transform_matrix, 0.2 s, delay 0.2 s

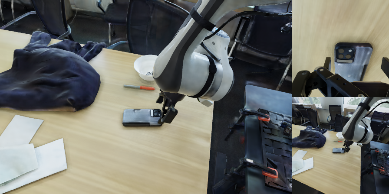R 518 1 39, 33 10 -94, -31 95 -1, 88. Camera 444 392 578, 20 -63 -75, -95 -30 0
matrix: -0.891 -0.314 0.327 0.518 -0.298 0.949 0.098 0.001 -0.341 -0.011 -0.940 0.039; gripper: 0.088

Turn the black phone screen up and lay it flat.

matrix: -0.891 -0.313 0.328 0.525 -0.296 0.950 0.101 0.002 -0.343 -0.007 -0.939 0.014
